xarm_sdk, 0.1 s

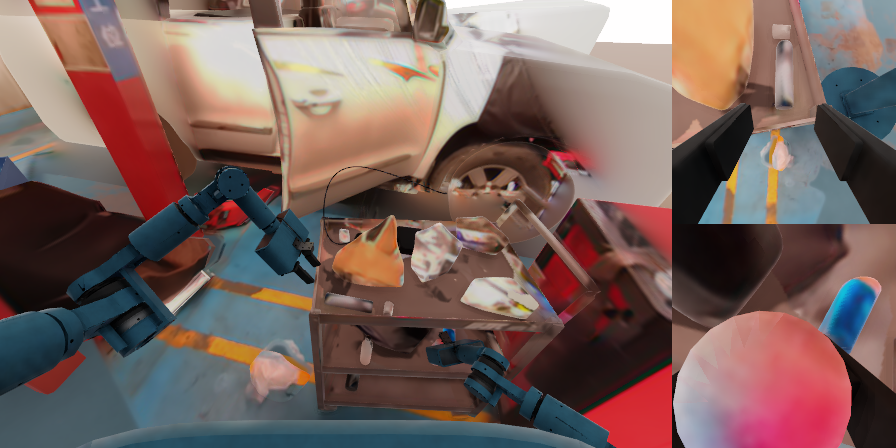R 500 -346 497, 50 9 -86, 20 -98 1, 51. L 530 60 853, -12 -55 -83, -98 22 0, 50. Base. Camera 58 1 1398, 77 -1 -63, 0 -100 1
right.set_servo_cartesian([499.9, -346.3, 496.9, 179.4, -30.7, 11.7])
right.set_gripper_position(598)
left.set_servo_cartesian([530.1, 59.7, 853.1, -179.7, -34.2, -103.0])
left.set_gripper_position(590)
base.move(0.0, 0.0, 0.0)

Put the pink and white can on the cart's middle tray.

right.set_servo_cartesian([502.2, -345.6, 486.5, 179.8, -29.4, 12.0])
right.set_gripper_position(193)
left.set_servo_cartesian([530.1, 59.8, 853.0, -179.8, -34.2, -103.0])
left.set_gripper_position(581)
